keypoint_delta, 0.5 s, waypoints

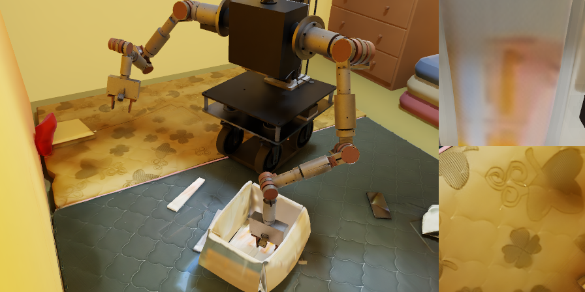R -467 851 1566, -20 96 -21, -98 -20 5, 72. L 191 1166 992, 4 100 -2, -83 4 56, 72. Camera 1210, 0 56 83, 100 0 0

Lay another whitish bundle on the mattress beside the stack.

R500500500496499500504501500 L500503500506499496494499504
